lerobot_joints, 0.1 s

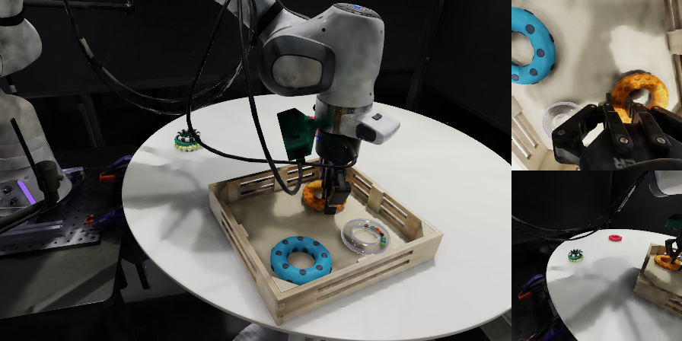R joints -27 36 4 -96 -5 131 -11, 625 -272 18, 0 0 -100, 17 99 0, 25. Camera 376 -760 434, 18 82 -54, 98 -20 1
{"j1.pos": -27.3, "j2.pos": 35.7, "j3.pos": 3.9, "j4.pos": -96.2, "j5.pos": -4.8, "j6.pos": 131.0, "j7.pos": -10.7, "grip.pos": 28}

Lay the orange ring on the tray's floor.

{"j1.pos": -27.3, "j2.pos": 35.7, "j3.pos": 4.0, "j4.pos": -96.1, "j5.pos": -4.9, "j6.pos": 130.9, "j7.pos": -10.2, "grip.pos": 0}
